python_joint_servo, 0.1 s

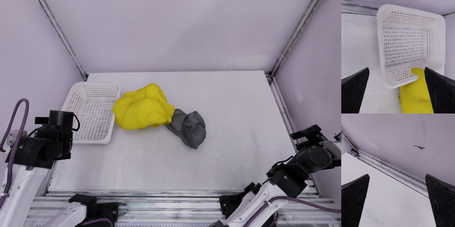R joints -57 25 24 -1 0 14, 157 -526 237, 55 -83 -4, -81 -53 -25, 88. L joints -12 54 65 -69 -45 -93, 226 358 250, 51 61 -60, 81 -12 57, 87. Camera -90 -21 829, 55 -1 -83, -5 -100 -3
right.servo_j([-0.987, 0.440, 0.413, -0.017, -0.003, 0.251])
right.gripper.move(0.088)
left.servo_j([-0.207, 0.948, 1.135, -1.205, -0.788, -1.630])
left.gripper.move(0.087)

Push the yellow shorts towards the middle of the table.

left.servo_j([-0.202, 0.938, 1.137, -1.201, -0.784, -1.623])
left.gripper.move(0.088)
